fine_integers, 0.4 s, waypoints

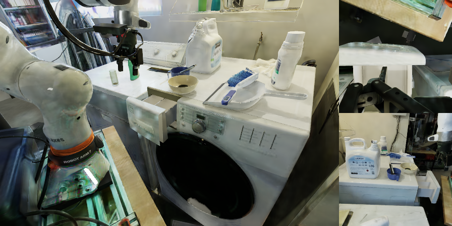R 248 171 126, -22 -7 -97, -37 93 2, 88. Camera 81 -486 357, 39 74 -56, 86 -50 -7
24806,17134,12579,5561,-28584,376,8780

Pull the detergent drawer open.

24726,17102,12873,5584,-28626,375,8780
